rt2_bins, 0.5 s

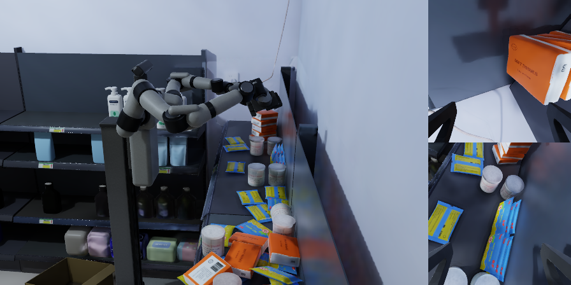R 523 -35 309, 2 75 -66, 92 24 30, 88. L 489 412 256, 71 48 -52, -43 -29 -86, 89. Camera 473 -1756 788, -9 94 -34, 100 9 0

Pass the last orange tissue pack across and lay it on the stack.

1 128 128 128 128 128 128 1 128 128 128 128 128 128 0
